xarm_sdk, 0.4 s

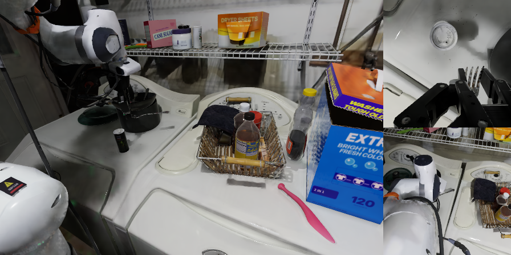R 455 191 132, 5 4 -100, 73 68 7, 23. Camera -18 -371 463, 74 45 -51, 49 -87 -6
arm.set_servo_cartesian([454.5, 191.1, 131.9, 176.2, 0.3, 132.8])
arm.set_gripper_position(229)

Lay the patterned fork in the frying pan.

arm.set_servo_cartesian([483.2, 244.7, 194.5, 176.9, 3.3, 123.3])
arm.set_gripper_position(0)
